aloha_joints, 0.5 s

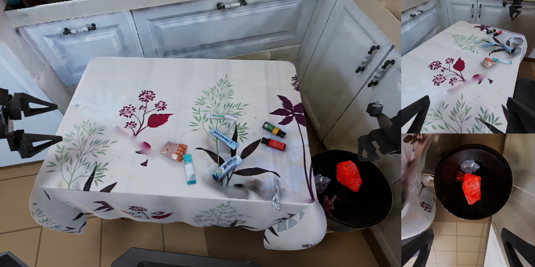R joints -122 61 129 -67 -107 20 87, 572 -497 48, 0 0 -100, 34 -94 0, 88. L joints 48 -66 -7 96 111 -34 -79, 502 333 195, 46 -79 -42, -87 -50 0, 99. Torso joints 300. Base. Camera 209 -77 677, 52 9 -85, 12 -99 -4
[0.831, -1.155, -0.123, 1.669, 1.946, -0.589, -1.383, 0.99, -2.133, 1.070, 2.245, -1.170, -1.859, 0.346, 1.521, 0.88, 0.300, 0.000, 0.000, 0.000]

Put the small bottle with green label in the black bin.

[0.831, -1.155, -0.123, 1.669, 1.946, -0.589, -1.383, 0.99, -2.109, 1.075, 2.189, -1.171, -1.836, 0.340, 1.545, 0.89, 0.300, 0.000, 0.000, 0.000]
